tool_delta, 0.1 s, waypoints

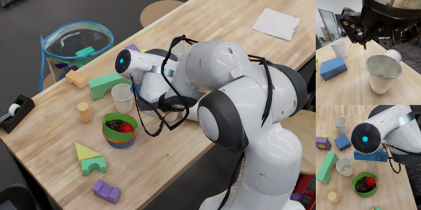R 93 1024 905, 56 75 37, 54 1 -84, 77. Camera 1130, 0 78 63, 100 0 0

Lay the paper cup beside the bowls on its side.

R502506499501500498499
